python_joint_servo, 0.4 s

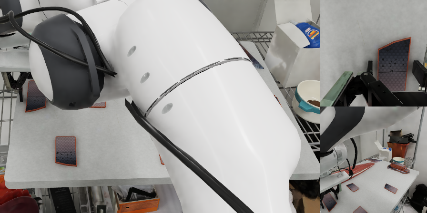R joints 24 71 -5 -55 4 126 18, 718 286 37, 0 -1 -100, -3 100 -1, 63. Camera -126 180 744, 74 -18 -64, -13 -98 13
arm.servo_j([0.425, 1.234, -0.081, -0.963, 0.077, 2.193, 0.311])
arm.gripper.move(0.063)

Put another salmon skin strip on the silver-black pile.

arm.servo_j([0.426, 1.229, -0.080, -0.969, 0.077, 2.195, 0.313])
arm.gripper.move(0.020)
